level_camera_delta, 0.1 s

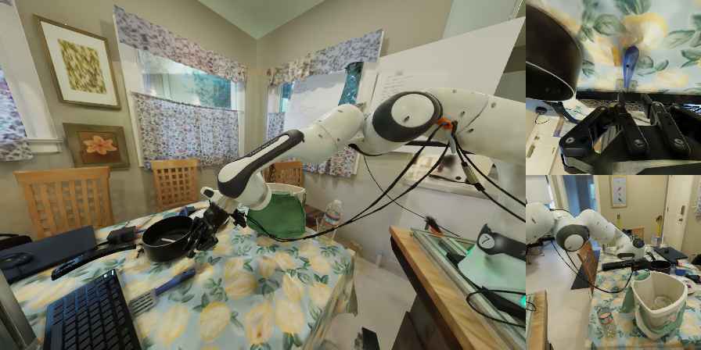R -223 370 397, -55 75 -36, 67 15 -72, 30. Camera 477, 1 26 97, 100 -4 0

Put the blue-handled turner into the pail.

R498502501500499501499
